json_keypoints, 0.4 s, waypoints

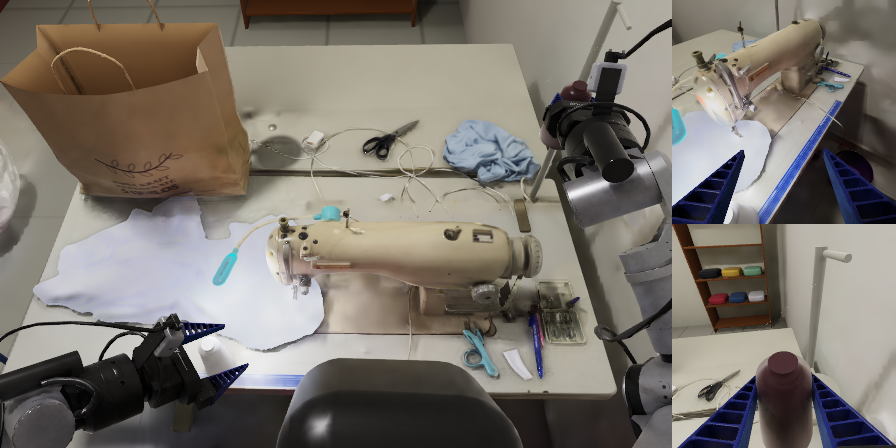R 697 -371 431, 97 -11 -21, -11 -99 -1, 49. L 321 201 243, 54 -75 -38, -81 -59 -1, 80. Camera -3 0 1021, 59 4 -81, 3 -100 -3
{"right": {"points": [580.8, -358.3, 455.9, 701.3, -336.4, 431.0, 693.6, -405.4, 430.1]}, "left": {"points": [255.8, 291.0, 288.4, 280.7, 171.8, 242.7, 361.7, 230.4, 243.4]}}

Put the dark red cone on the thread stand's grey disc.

{"right": {"points": [645.5, -407.6, 439.2, 762.1, -424.8, 412.8, 754.8, -451.6, 412.3]}, "left": {"points": [255.9, 291.1, 288.4, 280.9, 171.8, 242.9, 362.2, 231.1, 243.4]}}
